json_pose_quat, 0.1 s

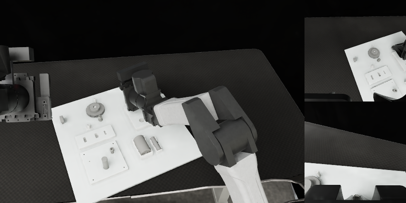R 560 40 29, 82 43 -38, 46 -89 0, 13. L 341 255 213, 74 0 -68, -1 -100 0, 74. Camera -114 1 711, 69 -4 -72, -6 -100 0
{"right": {"position": [0.560, 0.040, 0.029], "rotation": [0.131, -0.806, -0.199, -0.542], "gripper": 0.013}, "left": {"position": [0.341, 0.255, 0.213], "rotation": [0.001, -0.916, 0.003, -0.402], "gripper": 0.074}}

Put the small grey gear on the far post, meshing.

{"right": {"position": [0.556, 0.047, 0.080], "rotation": [0.140, -0.793, -0.205, -0.557], "gripper": 0.001}}
